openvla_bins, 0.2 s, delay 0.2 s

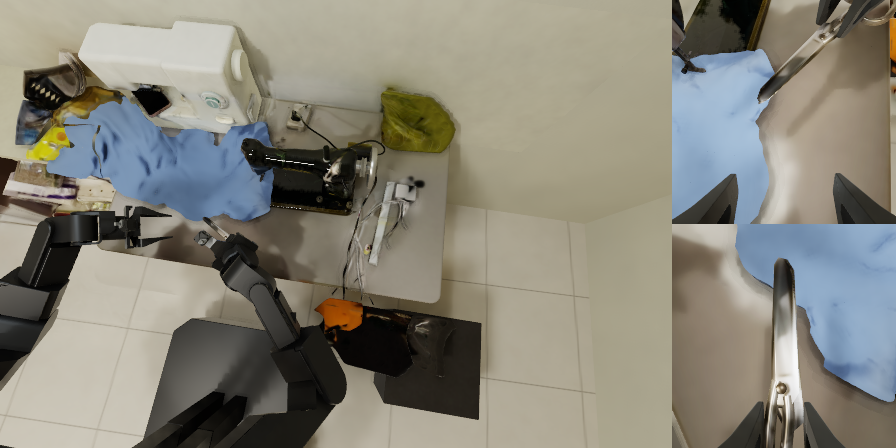R -283 46 807, -44 -36 82, 64 -77 0, 21. L -440 7 788, 78 -2 63, 6 100 -4, 52. Camera 891, 0 -27 -96

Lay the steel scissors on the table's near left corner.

121 126 126 127 126 108 0 132 127 124 130 131 141 114
